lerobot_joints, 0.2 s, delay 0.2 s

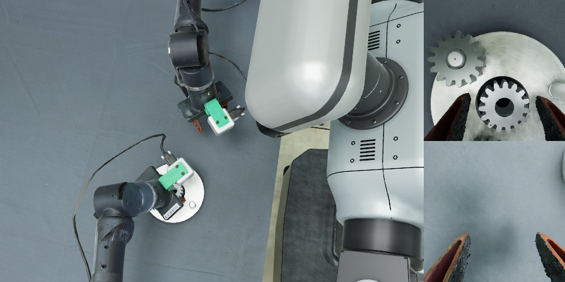R joints 16 144 -48 -17 -78 -34, 252 -98 75, -20 24 -95, 77 64 0, 54. L joints -14 152 -73 8 70 56, 312 66 27, -29 -31 -91, -74 67 1, 55. Camera 197 242 991, 5 -30 -95, -99 -15 0
{"right_j1.pos": 15.8, "right_j2.pos": 144.5, "right_j3.pos": -48.1, "right_j4.pos": -16.9, "right_j5.pos": -78.3, "right_j6.pos": -34.1, "right_grip.pos": 59, "left_j1.pos": -13.9, "left_j2.pos": 151.7, "left_j3.pos": -73.0, "left_j4.pos": 7.5, "left_j5.pos": 69.7, "left_j6.pos": 56.0, "left_grip.pos": 60}

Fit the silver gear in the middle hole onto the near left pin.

{"right_j1.pos": 15.8, "right_j2.pos": 144.5, "right_j3.pos": -48.1, "right_j4.pos": -16.9, "right_j5.pos": -78.3, "right_j6.pos": -34.1, "right_grip.pos": 60, "left_j1.pos": -13.3, "left_j2.pos": 151.9, "left_j3.pos": -73.5, "left_j4.pos": 7.9, "left_j5.pos": 69.5, "left_j6.pos": 56.3, "left_grip.pos": 34}
